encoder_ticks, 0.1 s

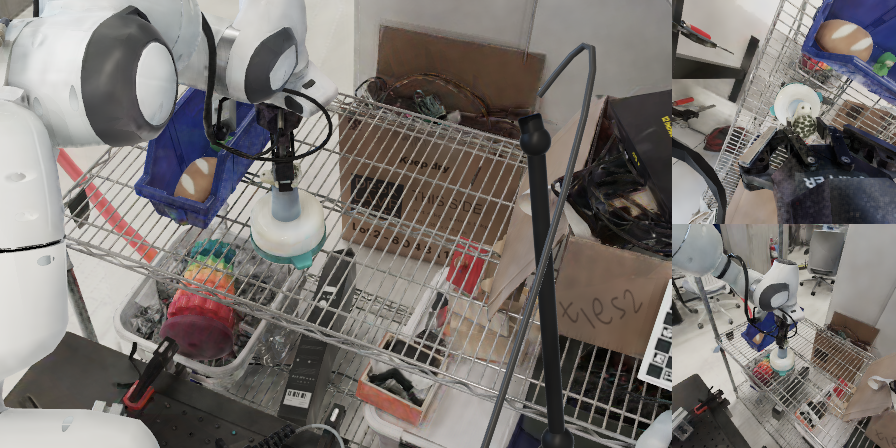R joints 27 39 -18 -97 15 133 60, 665 128 143, 0 0 -100, 85 53 0, 47. Camera -176 -396 1079, 61 32 -73, 45 -89 -1
2350,2494,1846,944,2215,3565,2731,47

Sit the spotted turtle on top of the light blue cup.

2349,2490,1847,937,2217,3568,2725,6
